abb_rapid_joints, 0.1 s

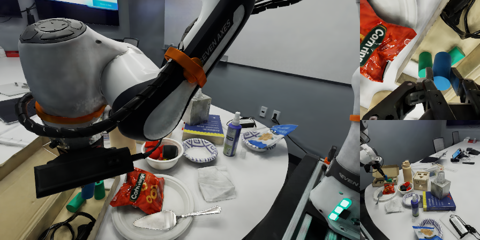R joints 32 31 20 -109 -43 139 96, 449 474 114, 30 -8 -95, 27 96 0, 29. Camera 75 565 446, 63 -65 -43, -70 -71 6
MoveAbsJ [32.1,30.7,19.7,-108.9,-43.1,138.5,96.5], vmax, fine, tool0;
g_MoveTo 29.4;

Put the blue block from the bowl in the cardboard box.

MoveAbsJ [32.1,30.9,19.7,-108.6,-42.8,137.9,96.0], vmax, fine, tool0;
g_MoveTo 0.0;
